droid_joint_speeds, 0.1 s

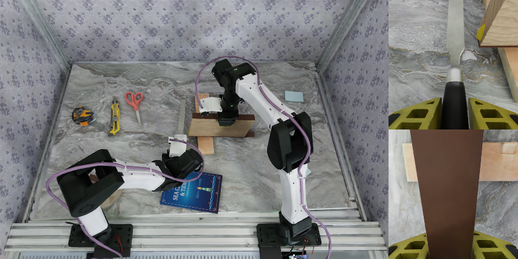R joints 25 122 112 -77 -7 -67, 374 -102 127, -1 13 -99, 100 5 0, 22. L joints -59 99 41 4 -40 -41, 284 57 50, 78 -3 -62, -4 -100 -1, 21. Camera -144 3 971, 49 0 -87, 0 -100 0

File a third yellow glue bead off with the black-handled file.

[-0.01, 0.03, 0.03, 0.00, 0.00, -0.01, 1.00, -0.05, 0.17, 0.14, 0.08, 0.02, 0.04, 1.00]
